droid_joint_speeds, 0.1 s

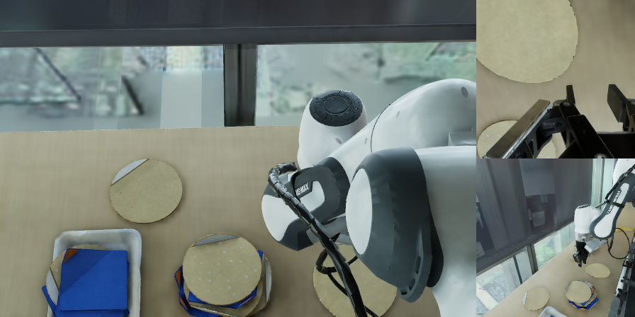R joints -4 44 8 -114 -20 159 33, 578 54 64, 0 -1 -100, 23 97 -1, 40. Camera -10 190 1211, 53 0 -85, -1 -100 0

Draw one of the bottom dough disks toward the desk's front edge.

[-0.14, 0.04, 0.00, 0.03, -0.05, 0.00, -0.19, 0.55]
